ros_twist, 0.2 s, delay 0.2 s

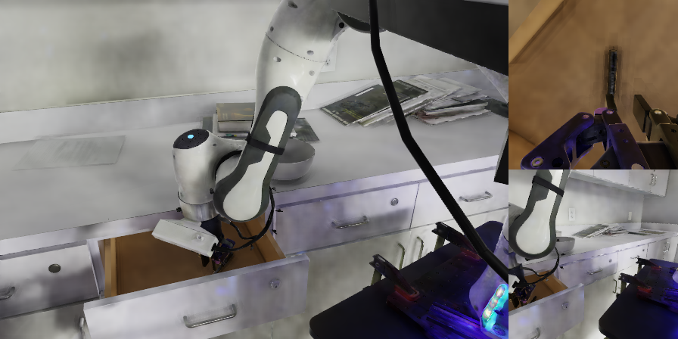R 512 311 -119, 8 -11 -99, 86 50 2, 25. Camera -155 640 504, 74 -50 -45, -56 -83 0

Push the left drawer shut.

twist: {linear: {x: -0.114, y: 0.017, z: 0.177}, angular: {x: -0.22, y: -0.10, z: 0.36}}
gripper: {position: 0.025}
